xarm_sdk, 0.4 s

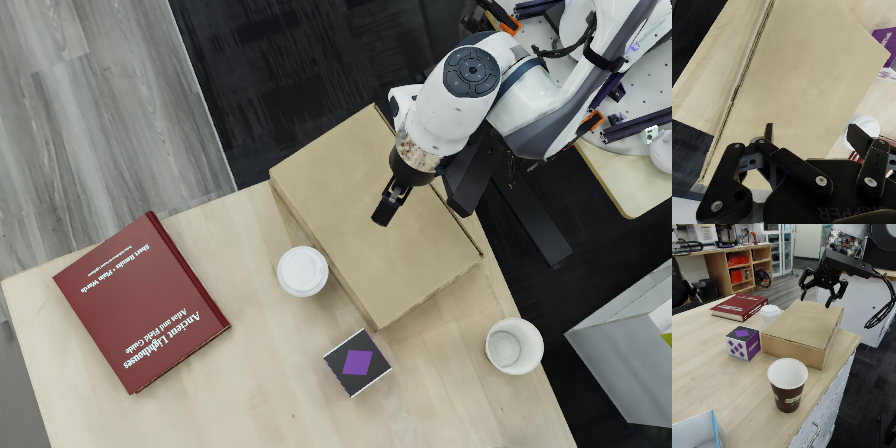R 546 106 147, 30 9 -95, 83 47 31, 88. Camera 770 309 1350, -11 -18 -98, -85 52 0
arm.set_servo_cartesian([546.4, 106.1, 147.0, 162.1, 3.9, 118.2])
arm.set_gripper_position(848)

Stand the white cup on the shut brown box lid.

arm.set_servo_cartesian([636.1, 111.3, 143.1, 170.1, 2.0, 138.5])
arm.set_gripper_position(850)
